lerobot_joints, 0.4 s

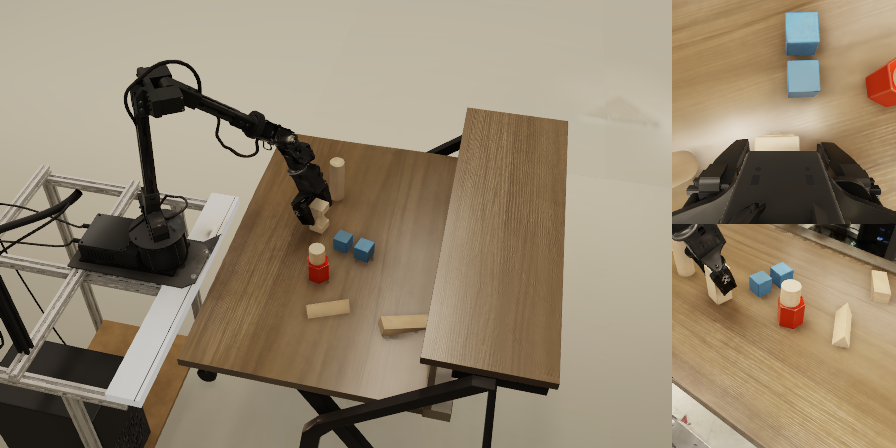R joints 38 6 36 -27 39 73, 266 136 47, 38 -11 -92, -29 -96 0, 50. Camera 548 -877 1057, -17 69 -70, 97 23 0
{"j1.pos": 38.0, "j2.pos": 5.8, "j3.pos": 35.8, "j4.pos": -26.6, "j5.pos": 39.1, "j6.pos": 73.4, "grip.pos": 99}

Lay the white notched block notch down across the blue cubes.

{"j1.pos": 46.9, "j2.pos": 5.1, "j3.pos": 43.5, "j4.pos": -58.0, "j5.pos": 38.2, "j6.pos": 107.4, "grip.pos": 100}
